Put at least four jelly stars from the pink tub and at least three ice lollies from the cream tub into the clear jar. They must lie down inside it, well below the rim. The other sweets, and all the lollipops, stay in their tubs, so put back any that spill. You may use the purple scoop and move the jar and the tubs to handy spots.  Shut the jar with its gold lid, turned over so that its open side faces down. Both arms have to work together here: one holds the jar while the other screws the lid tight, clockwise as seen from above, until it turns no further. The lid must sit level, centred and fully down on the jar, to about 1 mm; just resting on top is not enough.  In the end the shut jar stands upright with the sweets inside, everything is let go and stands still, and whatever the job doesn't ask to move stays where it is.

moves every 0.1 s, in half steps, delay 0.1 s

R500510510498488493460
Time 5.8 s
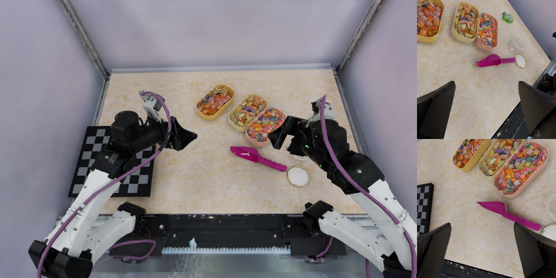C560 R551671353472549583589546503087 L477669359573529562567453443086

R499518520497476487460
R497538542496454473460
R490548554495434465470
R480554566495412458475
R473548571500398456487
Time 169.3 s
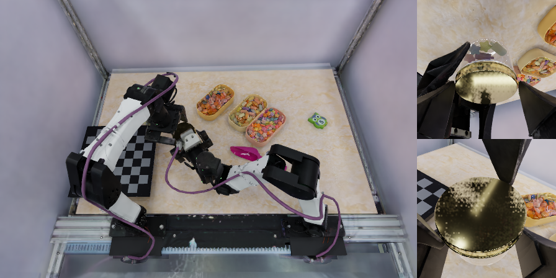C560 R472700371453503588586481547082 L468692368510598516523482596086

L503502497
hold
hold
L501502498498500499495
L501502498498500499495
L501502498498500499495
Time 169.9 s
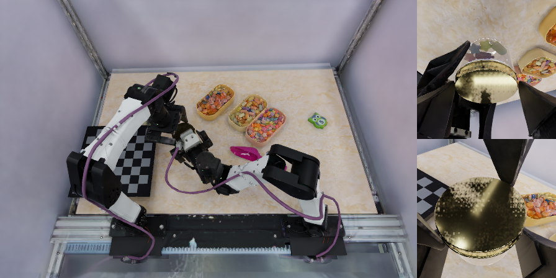C560 R471700371453503588586481547082 L468692368510598516523482596086

L501502498498500499505
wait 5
L503502500500514500500
L502502501501526498500
L503502503503544503500
L503500503506558505500
R498496499 L503496503509564508500
R497494497 L500496500510562510500
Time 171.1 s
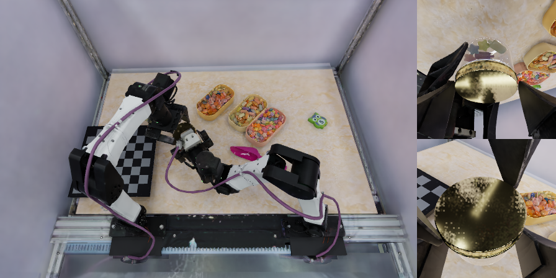C560 R472701372453504588586480546082 L469693369513598514536482592086

R495494496 L498496499508552509500
R495494496 L500496497508544509500
R495494496 L498496496507534508500
R495494496 L497496497505528507500
R495496496 L495496496505522507500
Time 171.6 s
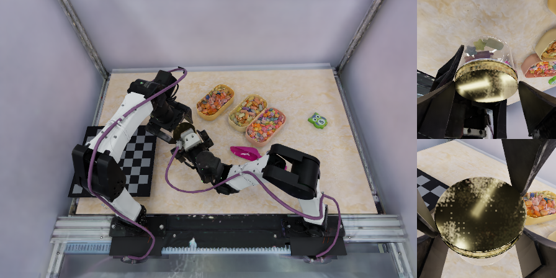C560 R472701372454504588586480546082 L470693369514598514553481582086

R497496497 L494496498505516507500
R497496497 L494496498505514507500
R497496497 L494496498505512507500
R497496497 L494496498505512507500
R497498497 L494498498503508505500
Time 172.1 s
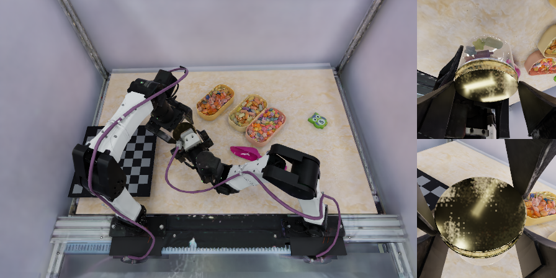C560 R472701372453504588586480546082 L470692369515598514558480579085

L494500501503506505500
L494500501503504505500
L494500501
L494500501
L496500502
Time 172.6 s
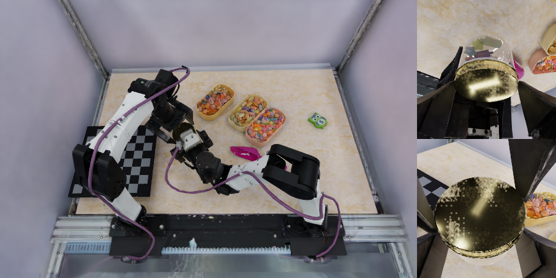C560 R472700372453503588586480547082 L470692369514598514562480576085

L496500502
L496500502
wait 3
L500500500502508501500
L503500500503522503500
L503500500505534507500
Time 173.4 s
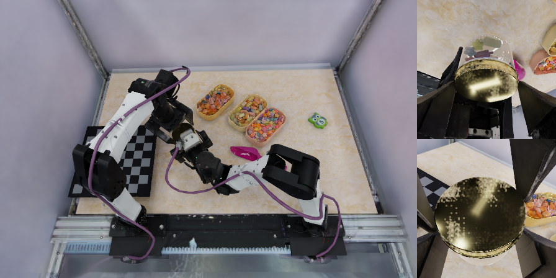C560 R471701371452503588586481548082 L469692369513598514563481575085

L504500498507544508500
R503500503 L504500501507546508500
R503504503 L503504500505544507500
R503504503 L501506498503536505500
R502504501 L500506500502528504500
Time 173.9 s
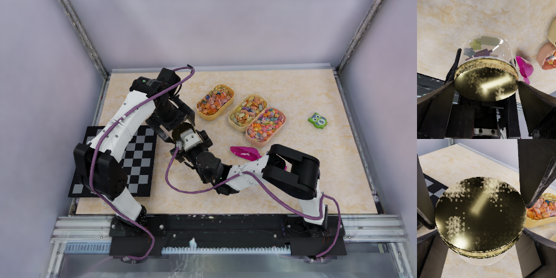C560 R471700371452502588586481547082 L470692369513598515573481566085

R502504501 L500506500502524504500
R503504503 L500506500500520503500
R503504503 L500506500500518503500
R502504501 L500504500500516503500
R502504501 L499504502500514503500
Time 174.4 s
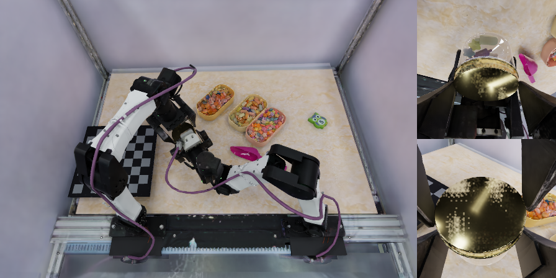C560 R471700371452503588586481547082 L470692369513598515577481561086

L497502500500510503500
hold
hold
L497500503500492500500
L497498503500492500500
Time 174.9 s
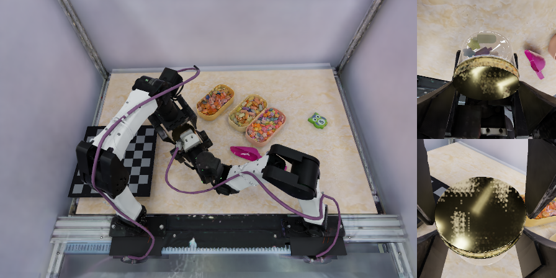C560 R471700371452503588586480547082 L470692368513598513582481554086

L497498503500492500500
L500500500500492500514
L501500498500492500500
L501500498500492500500
R504500501 L503500500501492498500
R506498502 L504498501503490497500
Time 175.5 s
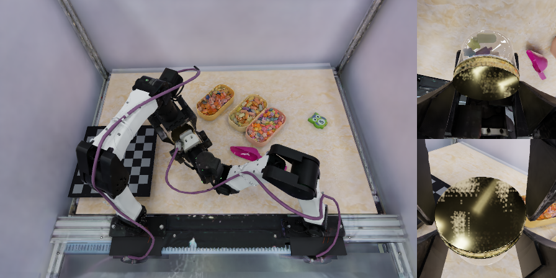C560 R471700371451503587585480549082 L470692367512598513583483554086

R506498502 L503498503503490497500
R507500503 L503488500503490497500
R507498503 L501478498503492497500
R506498502 L500468497503492497500
R506498502 L498458496503492497500
R504500501 L497450495503494497500
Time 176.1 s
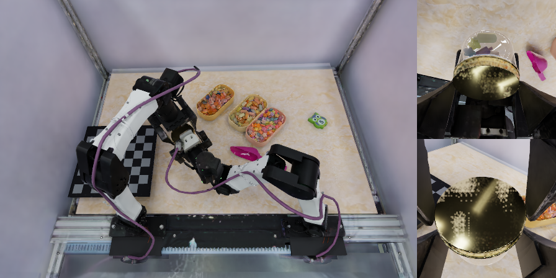C560 R471700371451503587585481549082 L470692367511599513582483555086

R504502501 L497452495504494498500
R504500501 L498466496503496497500
R503500503 L498478496
L498484499
L500484503504496498500
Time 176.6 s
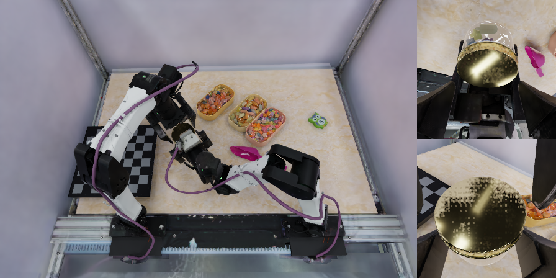C560 R471700371452503587585480548082 L470687366511599513582484555086

L501484506505496497500
L501484506505496497500
L501484506505496497500
L499488504504496498500
L499490502
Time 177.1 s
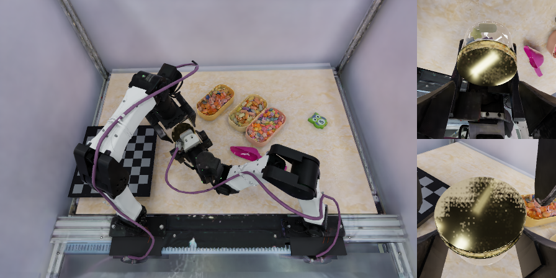C560 R471700371452503588586480548082 L470686366512598514581483556086

L497494500
hold
hold
hold
hold
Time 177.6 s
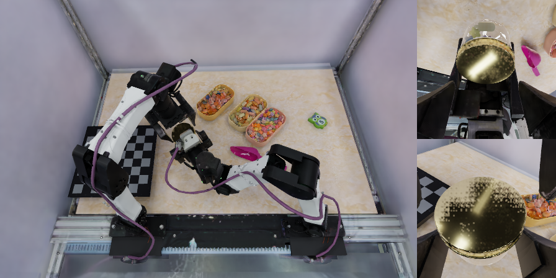C560 R471700371452503588586480548082 L470685366512598515581481556086

L481490508504494498500
L462480513507486495500
L433470523509474495500
L411466528512468494500
L403472527509464495500
L403480527508464496500
R521496519499498502490 L425490519503472497500
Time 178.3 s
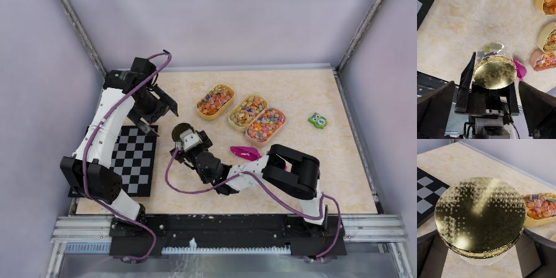C560 R471700371452503588586480548082 L455679371511596524567475570086

R543494540 L446498516501480498500
R579490574499494502490 L475502508500492497500
R610484599497492503490 L491502505
R625476609498486506490
R624474608498482506490
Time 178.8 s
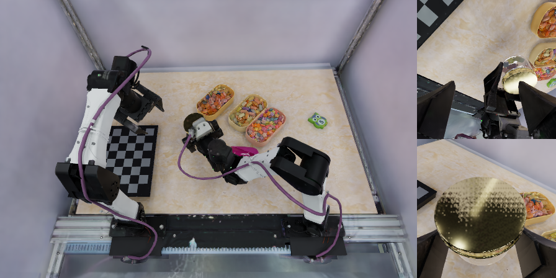C560 R485700385455504589587480545082 L446678373508596527558474577086

R625482580498474506490 L502502504
R628490557496470505490 L503502503
R637498531495468503490 L502502504
R639492519495468506490
R641490498497468507490
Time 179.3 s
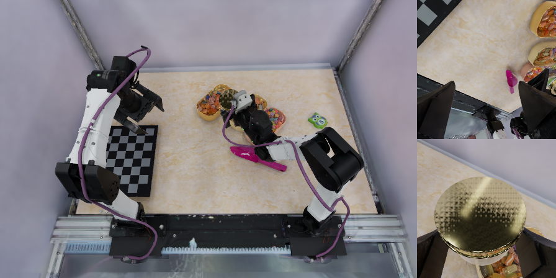C560 R517696405453504588587483547082 L446678373509596527558473577086

R640492482497468507490 L500502503
R639498452495466506490 L500502503
R635500434495464506490 L500502503
R628504408495464506490 L500502503
R619506393495464506490 L500502503
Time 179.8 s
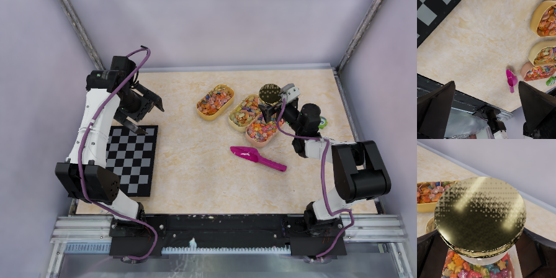C560 R554692405448502586585486551082 L446678373509596527558473577086

R601514371492462507490
R588516355492462507490
R560538358489462507490
R539558369487464507490
R505590399482466509490
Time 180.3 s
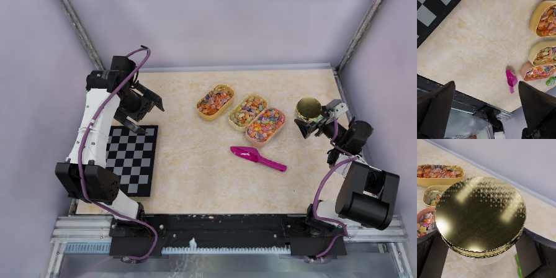C560 R582691386443501582581487557082 L446678374509596527559473576086

R486608419481472508490
R475620439482478506490
R477624448485484503490
R482616455489488501490
R486608460490490500490
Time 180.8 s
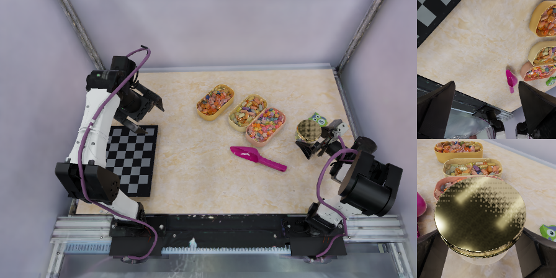C560 R582710374435507576576498565082 L446678374509596527559473576086

R486580466496492499490
R486556473498492499490
R483538476502492501490
R484528479502492501490
R484528479500492503490
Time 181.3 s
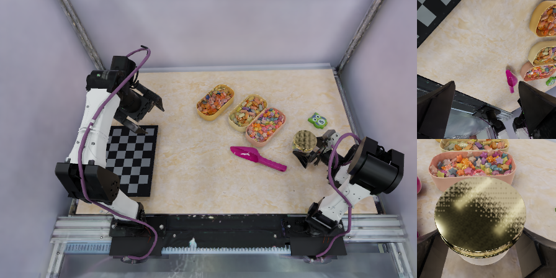C560 R582723372435511575575499566082 L446678374509596527559473576086

R484526479500492503490
R484526479499492504490
R482526478498492506490
R482526478498492506490
R482524478499492504490
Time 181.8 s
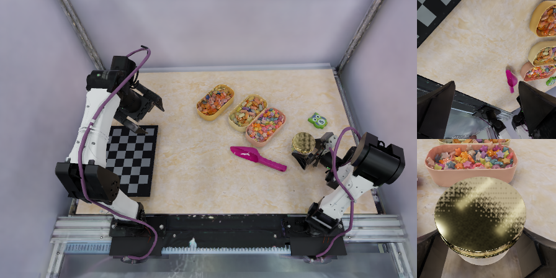C560 R583726372435511575575498566082 L446678374509596527559473576086

R482526478498492506490
R482524478498492506490
R482518478498492506490
R484512479498492506490
R484506479501492506490
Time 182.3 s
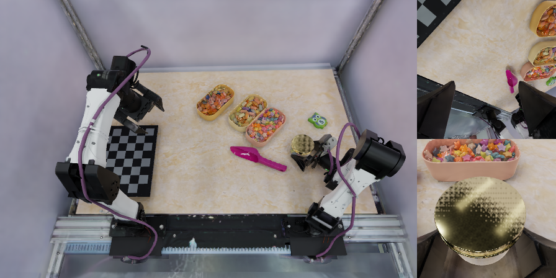C560 R583730372435511575575498566082 L446678374509596527559473576086

R484508479499492507490
R482508478497492507490
R480508476495492509490
R482504481497494507490
R487504484495496506490
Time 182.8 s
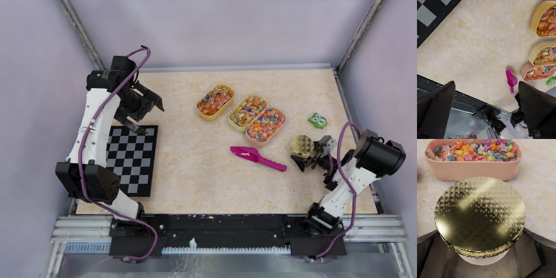C560 R582730371434510574574497567082 L446678374509596527559473576086

R492504491
hold
hold
hold
hold
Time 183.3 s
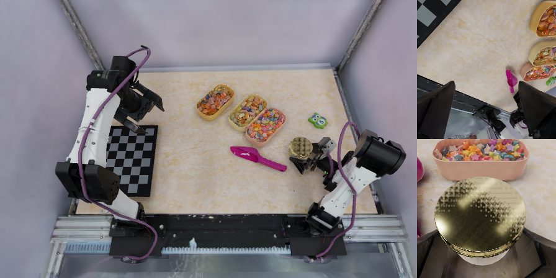C560 R580730369432510573573499568082 L446678374509596527559473576086

hold
hold
R502498501501500498514
R502498501501500498505
R502498501501500498505
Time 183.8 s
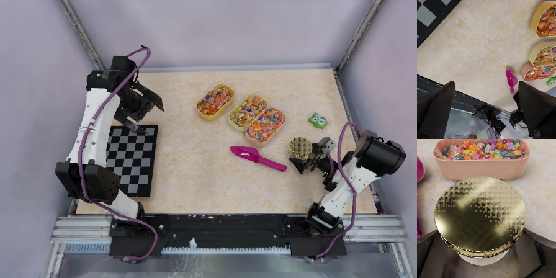C560 R580731369432510573573501568084 L446678374509596527559473576086

hold
R503498503
hold
R503498500503500500500
R503498497502502501500
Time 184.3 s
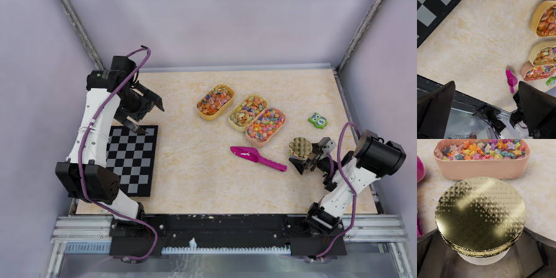C560 R580731369432510573573501568085 L446678374509596527559473576086

R501498496
R499500492502500504500
R498502490499500507500
R499504489498500509500
R501500486499502507500
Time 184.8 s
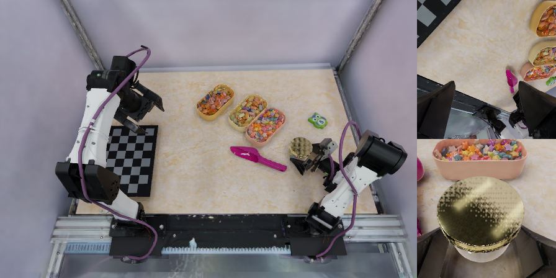C560 R581730368433509574574499567085 L446678374509596527559473576086

R505498481499504504500
R508498481499506504500
R509500479499506504500
R507498482
R505498484500504500500
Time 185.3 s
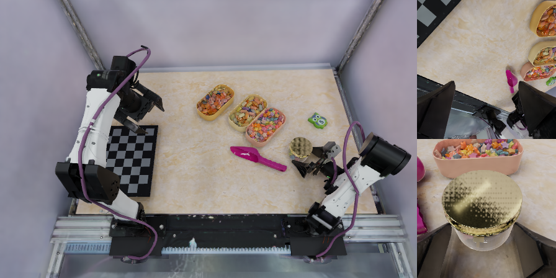C560 R583730365436507577577502564085 L446678374509596527559473576086

R505498484
R504498483500502500500
R504498483499504502500
R501504480496504505500
R497492482495504506500
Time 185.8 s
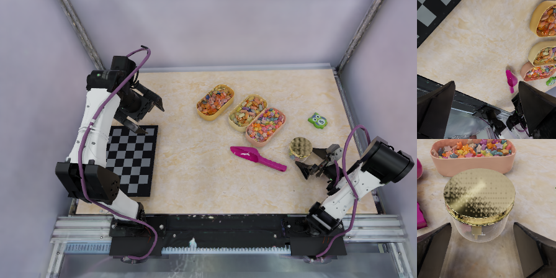C560 R586729363439507579579499561085 L446678374509596527559473576086

R500476484497504503500
R498464486499504504500
R498464486496506505500
R495470483492506509500
R494472482489506514500
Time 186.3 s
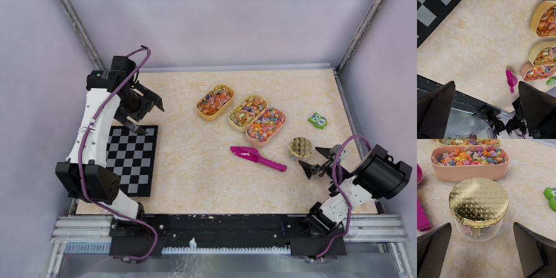C560 R588722361443506582582494558085 L446678374509596527559473576086

R495472483489508514500
R494476482486508517500
R492482481485508519500
R494486482484508520500
R493498487484506520500
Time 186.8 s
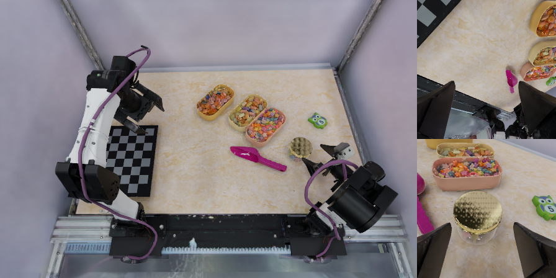C560 R588713359447506584584491554085 L446678374509596527559473576086

R493508492484504520500
R495514496486502517500
R498512499489502514500
R500510500491502511500
R502508501492502509500
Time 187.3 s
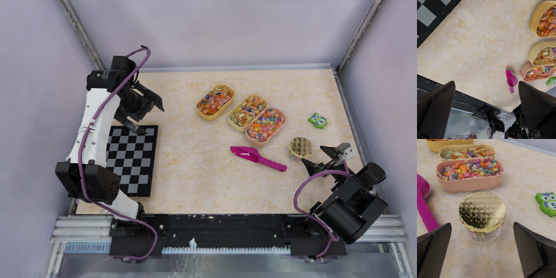C560 R587712358447506585585497553086 L446678374509596527559473576086

R502506501494502508500
R503504503
R503500503
R503500503
R505498504
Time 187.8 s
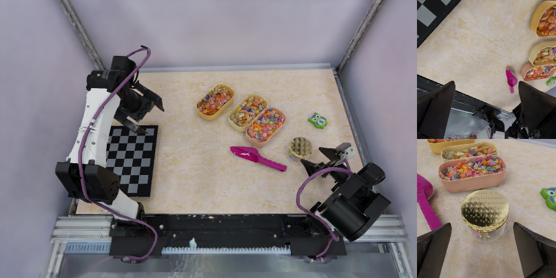C560 R587714358447507585585503553086 L446678374509596527559473576086

R505498504
R505498504
R503496503
R503496503
hold
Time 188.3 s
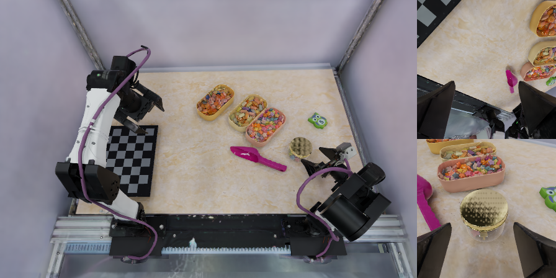C560 R588714358448507585585503552086 L446678374509596527559473576086

hold
hold
hold
hold
hold
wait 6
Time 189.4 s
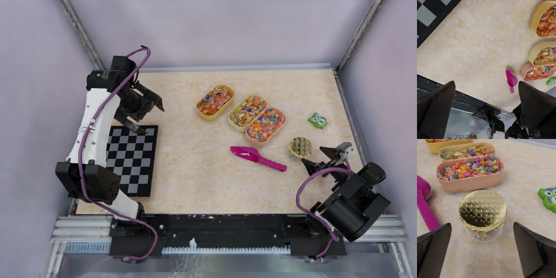C560 R588713358448507585585502552086 L446678374509596527559473576086

done
